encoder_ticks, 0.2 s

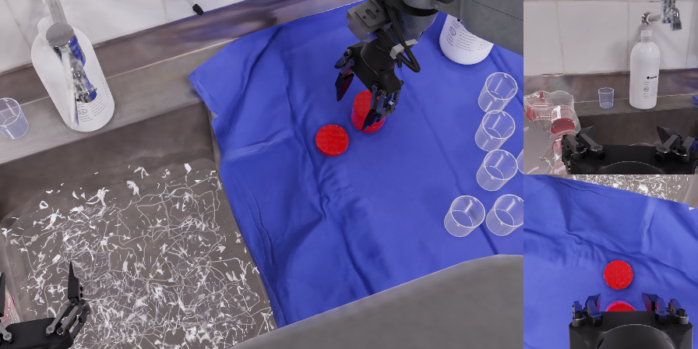R joints 44 37 -98 79 28 -3 -68, 509 -296 62, -6 20 -98, 97 25 -1, 63. L joints 98 -74 -34 -130 -12 18 3, 413 202 98, 95 -18 -27, -18 -98 1, 89. Camera 81 7 978, 38 -14 -92, -34 -94 0
2551,2465,937,2951,2371,2010,1277,63,3163,1211,1664,574,1913,2253,2078,89

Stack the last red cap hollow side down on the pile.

2531,2483,938,2978,2377,1978,1307,63,3163,1211,1664,574,1913,2253,2078,89
